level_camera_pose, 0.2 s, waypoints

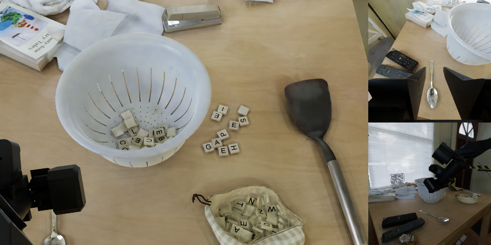R -235 587 263, -8 73 68, 99 -2 14, 36. Camera 742, 0 85 53, 100 0 0
R441647316492573568599498514036

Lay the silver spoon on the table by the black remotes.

done
